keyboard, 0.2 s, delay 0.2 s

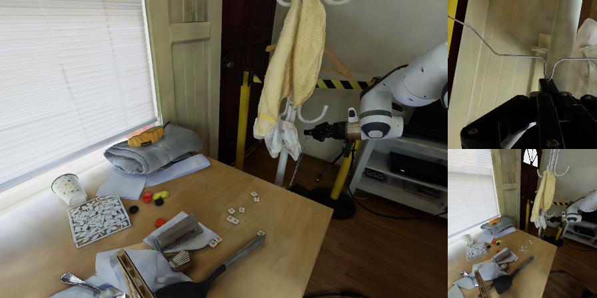R 398 480 950, -78 36 51, -48 17 -86, 5. Camera 616, 2 52 85, 100 -4 0

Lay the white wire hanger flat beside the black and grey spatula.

> d11 r18 s23 x5
